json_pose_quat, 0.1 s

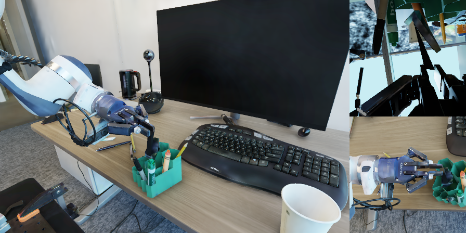R 549 12 168, 12 -96 -26, 99 9 13, 17. Camera 258 -332 388, 70 60 -38, 64 -77 -4
{"arm": {"position": [0.549, 0.012, 0.168], "rotation": [0.482, 0.561, 0.561, -0.371], "gripper": 0.017}}

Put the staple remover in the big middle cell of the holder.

{"arm": {"position": [0.552, 0.013, 0.148], "rotation": [0.482, 0.563, 0.562, -0.367], "gripper": 0.000}}
